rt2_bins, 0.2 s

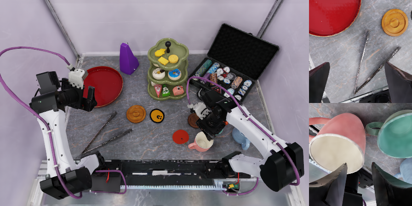R 140 -222 114, 1 15 -99, 71 -70 -10, 40. L 241 329 271, 66 -24 -71, -34 -94 0, 86. Camera -163 5 954, 49 4 -87, 2 -100 -3

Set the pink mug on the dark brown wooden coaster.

0 129 129 123 128 128 127 136 128 128 128 128 128 128 0
